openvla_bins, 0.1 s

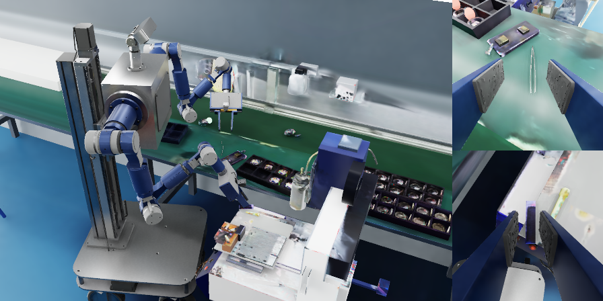R 74 205 1884, 50 70 51, 6 56 -83, 23. L -3 -106 2212, -2 96 -27, -100 -2 2, 50. Camera 1296, 0 -83 -56

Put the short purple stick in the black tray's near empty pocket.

129 130 130 128 128 128 68 128 128 128 128 128 128 148
